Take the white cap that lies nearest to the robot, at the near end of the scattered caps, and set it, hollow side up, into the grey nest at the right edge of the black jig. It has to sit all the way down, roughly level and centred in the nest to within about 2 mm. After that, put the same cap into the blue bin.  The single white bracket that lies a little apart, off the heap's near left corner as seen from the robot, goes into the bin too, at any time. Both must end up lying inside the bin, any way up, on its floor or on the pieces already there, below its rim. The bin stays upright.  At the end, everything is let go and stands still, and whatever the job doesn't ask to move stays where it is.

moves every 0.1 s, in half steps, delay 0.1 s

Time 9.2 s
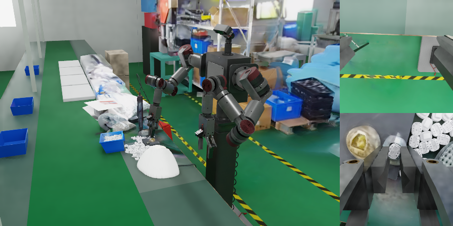C520 R470710712483598488443500582012e505649776 L542679588500600500463500593083e581633562

hold
R500500500500500500514
R498500499500500500507
hold
hold
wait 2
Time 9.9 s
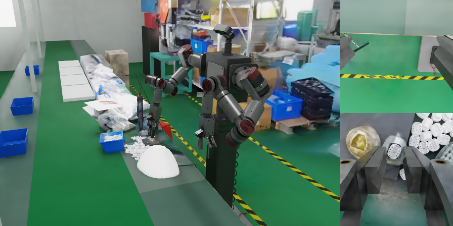C520 R470710712483598488443500582019e505649776 L542679588500600500463500593083e581633562

R504480501
R507462505
R504474501
R500492500
hold
hold
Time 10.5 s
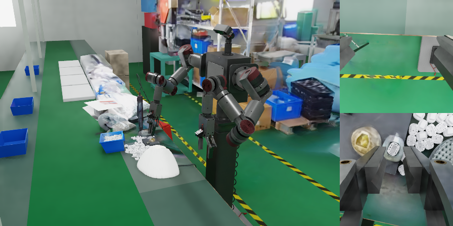C520 R470706712482598488443500582019e504648775 L542679588500600500463500593083e581633561

hold
L500500500500534500463
L500500500500568500463
L500500500500540500475e510482489
L500500500500506500494e510482489
hold
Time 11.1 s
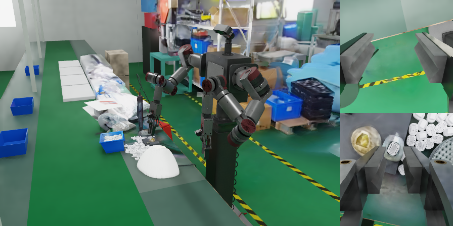C520 R470706712483598488443500582019e504648775 L543680588500600500492500600046e582631561

hold
L493502508503502499500e494502504
L473508533507508498500e476504513
L447516564513518498500e454508528
L424520594519528500500e433512544
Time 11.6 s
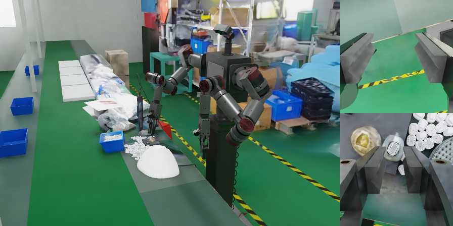C520 R470706712483598488443500582019e504648775 L539681593501600503496497600046e578631563

L408522620522534499500e416508561
L400520638519540500500e402500578
L395516651516544504500e399492591
L394514660511548506500e400480607
L399512657505548510500e408470616
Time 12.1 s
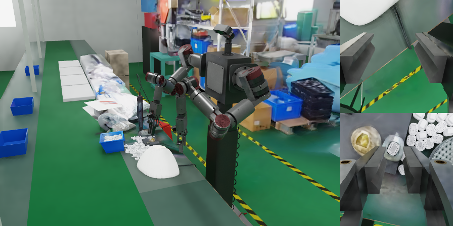C520 R470706712483598488443500582019e504648775 L514687626505598519532481593046e557631581

L406508649500546513500e421464620
L415506635495544515500e435456621
L424500617491542518500e450454616
L433496597489536517500e466456607
L445492578488530515500e478460590
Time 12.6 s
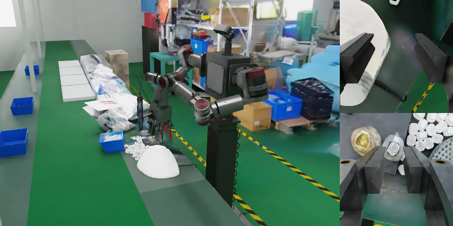C520 R470706712483598488443500582019e504648775 L492689661500599514569490571046e539623610

L459490555491522514500e487468567
L474492531495512509500e495482537
L490496511497504503500e498492516
L497498503
hold
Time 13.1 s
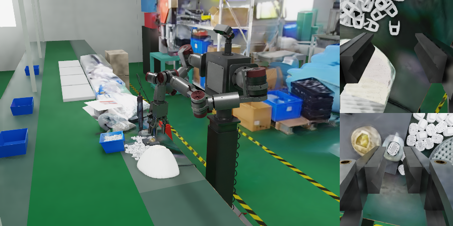C520 R470706712483598488443500582019e504648775 L485688671494599508579499561046e536618624

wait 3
L494532504502498501500e503516503
L488602510502494501500e513546517
L490654511501492498500e523566531
L499630508499494497500e521554531
L507558505e512526515
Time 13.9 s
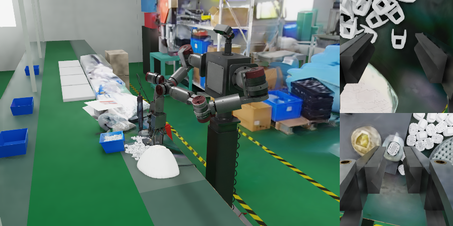C520 R470706712483598488443500582019e504648775 L482709672493599509576500565046e539625627

L504512501
hold
hold
hold
L501504503500500500485
L501508504500500500485
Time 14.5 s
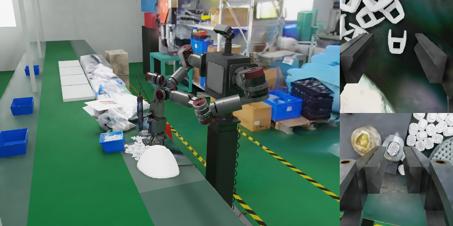C520 R470706712483598488443500582019e504648775 L482713673493599508576500565043e540628629

L501510504500500500491
L503512503
L501512503
L499510502
L500504500500500500483e496494492
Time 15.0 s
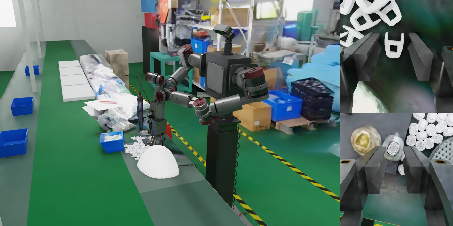C520 R470706712483598488443500582019e504648775 L482716674494599508576500565031e540629630

L500500500500500500483e497492490
L499500497499500502490
L498500499499500502492
L499500497500500500492
L502500501500500500492
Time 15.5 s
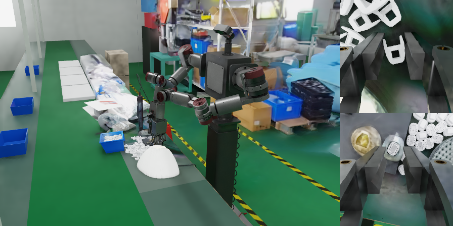C520 R470706712483598488443500582019e504648775 L482716674493599508576500565022e540628629

L500486500
L500472500
L496452501506494508490
L493438502511488517490
L475430498515484524490
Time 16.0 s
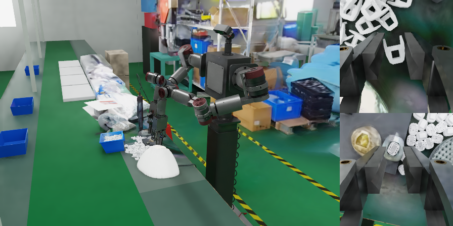C520 R470706712483598488443500582019e504648775 L482710675490599510575501566022e540627626

L461426501518482528490
L441428504518482528490
L426430510518482528490e499490472
L421436514518482528490e500492483
L419444513518482528490
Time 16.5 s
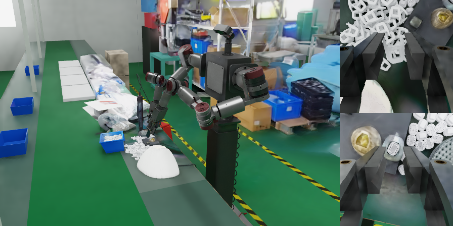C520 R470706712483598488443500582019e504648775 L468689677462590522560506580022e541629611

L456470510510490514490
L491494501
hold
hold
hold
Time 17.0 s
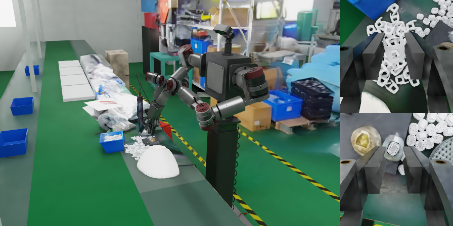C520 R470706712483598488443500582019e504648775 L460684679452584525554506584022e541629611

L499502504499498502490e500500500
L489506507501494503490e498494506
L477510511501488503490e494488511
L467514514502482505490e489480517
L458514517503480510490e489476519
L449514512504478512490e487474523
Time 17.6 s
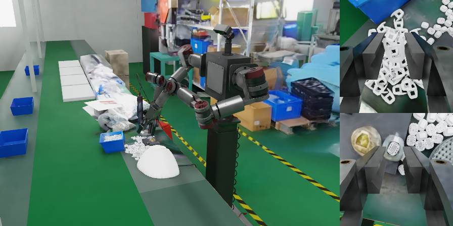C520 R470706712483598488443500582019e504648775 L454687681447583520543505590022e540626613

L442512509506478513490e488472528
L437510505505478515490e489470532
L434504502507478517490e489468532
L434496500508480518490e491470531
L436490496508484518490e492474529
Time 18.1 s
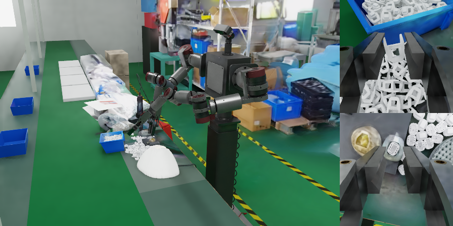C520 R470706712483598488443500582019e504648775 L440690683435575513523503597022e537619620

L442486496508488518490e493476525
L449484494507490515490e496480522
L458484493504494512490e497484520
L469486497506496508490e497488514
L482490498502498505490e499494508
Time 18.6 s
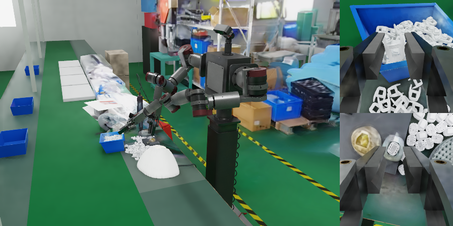C520 R470706712483598488443500582019e504648775 L424686681423563510510496599022e536613626

L494496500e499498504
hold
hold
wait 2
L497512503
L492522506
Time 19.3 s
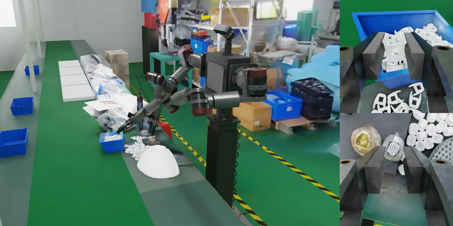C520 R470706712483598488443500582019e504648775 L422685681422561510509496599022e536613628

L496518505
L495518507501504498490
L491524507
L493524508
L494524511
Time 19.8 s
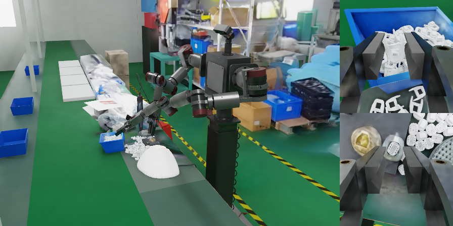C520 R470706712483598488443500582019e504648775 L420690682422562511511496599022e537617633

L492526510500502500490
L494526511
L497522509502502501490
L497520509e510516525
L499512504501502498514
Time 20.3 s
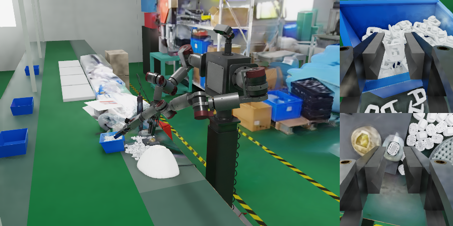C520 R470706712483598488443500582019e504648775 L418696684422561512512496599022e539622640

L501502504501500498509
L500500500500500500505
hold
hold
hold
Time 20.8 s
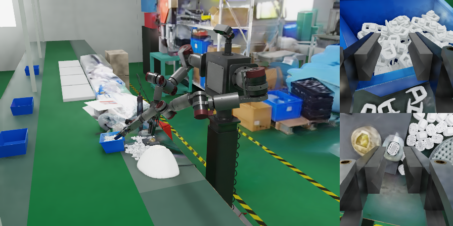C520 R470706712483598488443500582019e504648775 L418698685423562513514496599031e540622642

L506486496
L512474491
L511456483
L513448481
L528444476
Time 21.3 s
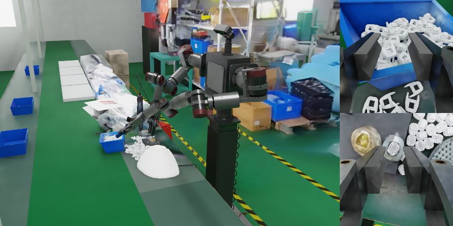C520 R470706712483598488443500582019e504648775 L421692684423562514514495599031e537616631

L544446471
L560438464
L571426457
L572420453
L575422457
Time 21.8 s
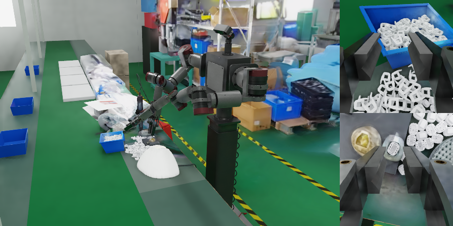C520 R470706712483598488443500582019e504648775 L438677677423563514514496599031e536605610

L573422456
L574422459
L539452474
L505482491
L498496499
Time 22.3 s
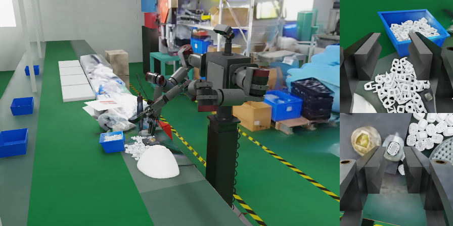C520 R470706712483598488443500582019e504648775 L453661668423562514514495599031e540596595

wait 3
R497510497e499504504
R492530493e497506508
R489534494e497508508
R494518498e500506506
R499506502
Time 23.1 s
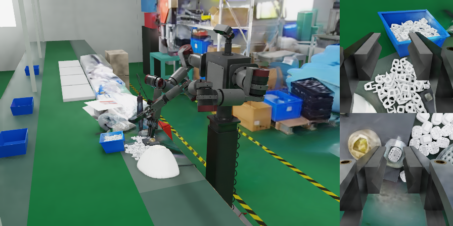C520 R469710711483598488443500582019e504649775 L453661668423562514514495599031e540596595

R500500500
hold
hold
hold
R500500500498500499487
R500500500500500500487
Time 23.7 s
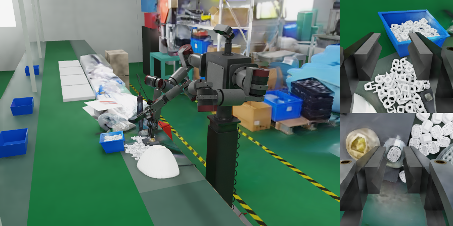C520 R469710711483598488443500582019e504649776 L453661668422562514514495599031e540596595

R499502502500500500494
hold
hold
hold
R500484500
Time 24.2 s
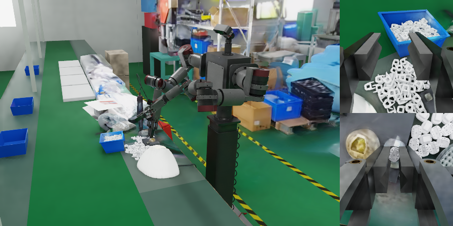C520 R469710711483598488443500582009e504649776 L453661668422562514514495599031e540596595

R500468500
R480454480495500513491
R458446464491500526491
R452442455489498532492
R450440455487498536492
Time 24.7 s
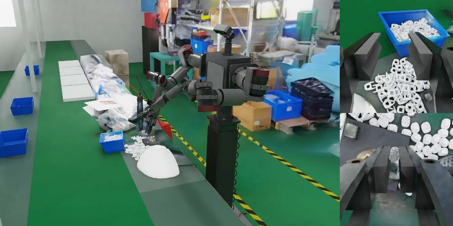C520 R464701707471595484444497583009e503647774 L453661668422562514514495599031e540596595

R471464473493500521492
R494492494
hold
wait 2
R491500497497504501492e500500500
R464502494495514509492e499498497
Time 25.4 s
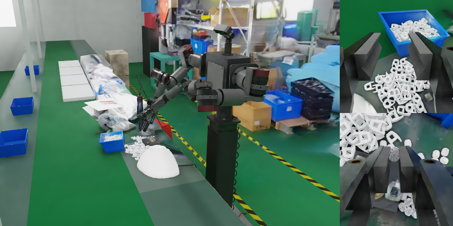C520 R458695702460589480444493583009e504647774 L453661668422562514514495599031e540596595

R434500489491524518492e498494495
R410496485489530526492e499490491
R395490484487532531492e498486489
R391480484484530533492e498486489
R395472484482524534492e498486489
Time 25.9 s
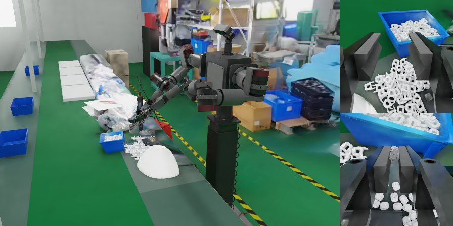C520 R436694699438577484470495595009e503645772 L453661668422562514514495599031e540596595

R412472485485518531492e499490491
R434476489489512524492e499490491
R461482490493506514492e499494496
R487492495498500506492e500498500
hold
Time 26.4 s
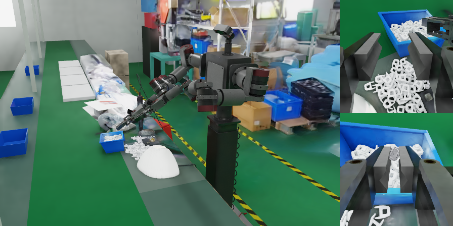C520 R418688696421560486484501599009e503643770 L453661668422562514514495599031e540596595

hold
hold
hold
R493510502
R488520504
R490514505
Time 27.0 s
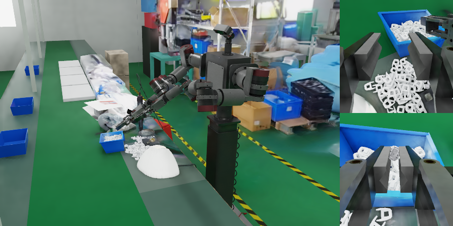C520 R417689696421559485483501598009e503643770 L453661668422562514514495599031e540596595

R490516505
R488522504
R488520504
R488520504
R485522505
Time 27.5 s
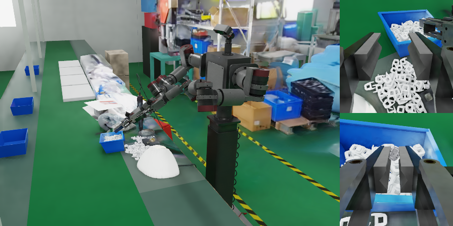C520 R415693697421559485483501598009e502643771 L453661668422562514514495599031e540596595

R485520505
R486520503e510502497
R486522503e510500495
R490522503
R492518504
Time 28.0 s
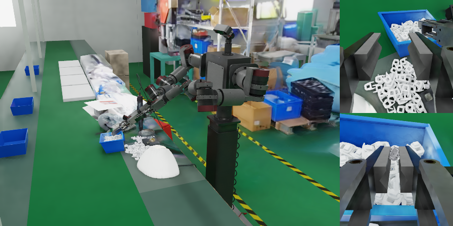C520 R410699698421559486483501599009e503643771 L453661668422562514514495599031e540596595

R490516503
R495510502500500500514
R499502502500500500514
R500500500500500500511
hold
